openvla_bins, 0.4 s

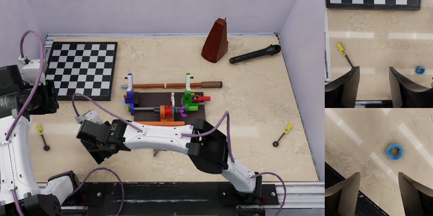R -201 150 924, -40 14 90, 71 -58 41, 59. L -368 -12 836, -2 -20 98, 100 -1 1, 44. Camera 957, -1 -48 -88

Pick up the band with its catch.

129 129 127 128 128 128 174 128 128 128 128 128 128 131
